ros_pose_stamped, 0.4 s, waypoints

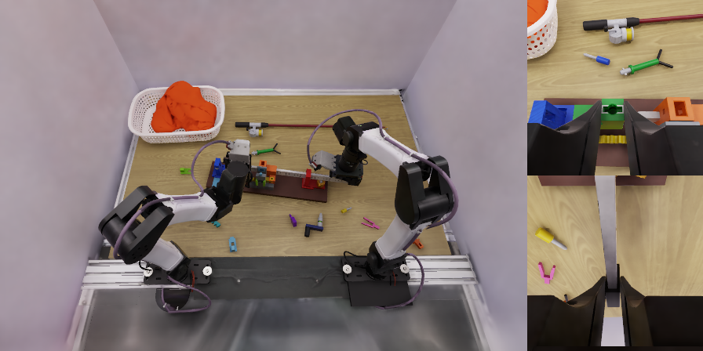R 283 -261 72, -2 0 -100, 99 -15 -2, 14. L 336 107 116, 96 -14 -26, -14 -99 0, 24. Camera -183 49 938, 49 -1 -87, -1 -100 1
right_pose: {position: {x: 0.2826, y: -0.2606, z: 0.0718}, orientation: {x: -0.757, y: -0.653, z: 0.007, w: 0.004}}
right_gripper: {position: 0.0140}
left_pose: {position: {x: 0.3361, y: 0.1072, z: 0.1163}, orientation: {x: 0.792, y: -0.056, z: 0.607, w: 0.043}}
left_gripper: {position: 0.0239}

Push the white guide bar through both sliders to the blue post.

right_pose: {position: {x: 0.2845, y: -0.2556, z: 0.0743}, orientation: {x: -0.758, y: -0.652, z: -0.004, w: 0.010}}
right_gripper: {position: 0.0076}
left_pose: {position: {x: 0.3361, y: 0.1072, z: 0.1163}, orientation: {x: 0.792, y: -0.056, z: 0.606, w: 0.042}}
left_gripper: {position: 0.0000}
